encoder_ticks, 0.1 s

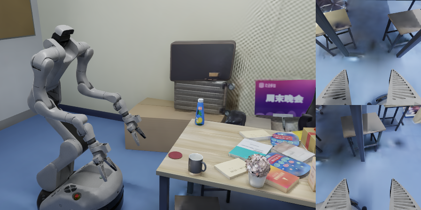R joints -67 -1 1 -102 -1 -55 0, 437 -249 -106, 50 -3 -87, -1 -100 2, 119. L joints 67 0 0 -103 0 54 1, 454 231 -94, 53 1 -85, 1 -100 -1, 119. Base. Camera 1228 -1589 930, -31 89 -34, 94 33 0
1282,2041,2060,887,2041,1424,2051,119,2807,2045,2049,880,2046,2662,2058,119,0,0,2048

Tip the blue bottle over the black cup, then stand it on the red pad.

1282,2041,2060,887,2041,1424,2051,119,2807,2045,2049,880,2046,2662,2058,119,8,-5,2048
